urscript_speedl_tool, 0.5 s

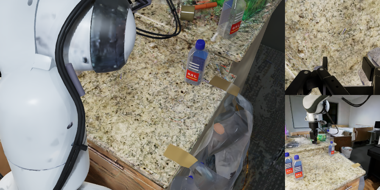R -63 638 791, 3 100 0, -91 2 -40, 62. Camera 874, 0 79 61, 100 0 0

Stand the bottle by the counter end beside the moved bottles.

speedl(in_tool([0.129, -0.241, 0.003, -0.01, -0.01, 0.39]), a=5)
rq_move(76)
